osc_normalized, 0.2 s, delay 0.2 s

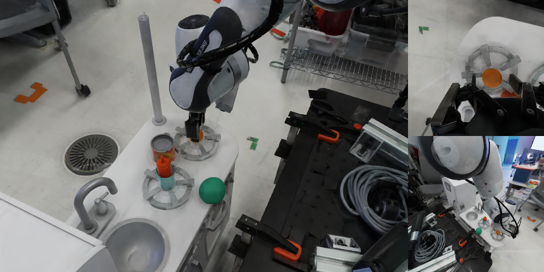R 614 -176 55, -1 -1 -100, -27 96 -1, 69. Camera 275 418 820, 31 -58 -76, -88 -48 0

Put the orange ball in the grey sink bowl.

[-0.004, 0.001, -0.027, 0.000, 0.000, 0.000, -0.56]
